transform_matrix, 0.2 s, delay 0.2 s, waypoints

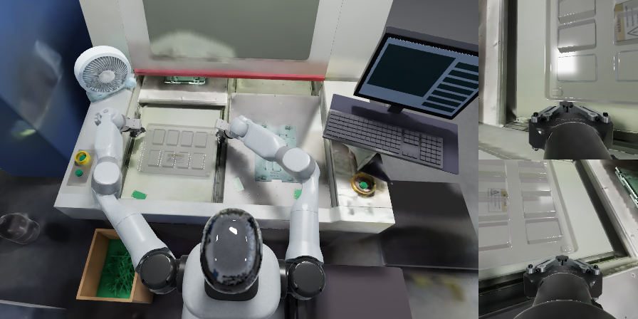R 711 124 38, 39 44 -81, 92 -26 30, 0. L 718 491 41, 41 -15 -90, -91 2 -42, 0. Camera -104 -18 1301, 47 1 -88, 4 -100 1
right matrix: 0.081 0.916 0.392 0.711 0.859 -0.264 0.440 0.124 0.506 0.301 -0.808 0.038; gripper: 0.000
left matrix: -0.086 -0.906 0.414 0.718 -0.988 0.023 -0.155 0.491 0.130 -0.422 -0.897 0.041; gripper: 0.000

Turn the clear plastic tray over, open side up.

right matrix: 0.023 0.883 0.468 0.715 0.861 -0.255 0.440 0.128 0.508 0.393 -0.766 0.096
left matrix: -0.111 -0.861 0.497 0.722 -0.984 0.024 -0.178 0.486 0.141 -0.508 -0.849 0.098
